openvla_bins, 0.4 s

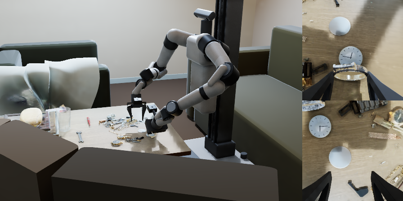R -75 100 1933, 5 100 -8, -99 4 -12, 55. L 8 159 1837, -22 48 85, 94 -13 32, 47. Camera 819, 0 -94 -34

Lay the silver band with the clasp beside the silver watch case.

98 113 150 116 179 147 140 117 115 120 80 154 123 75
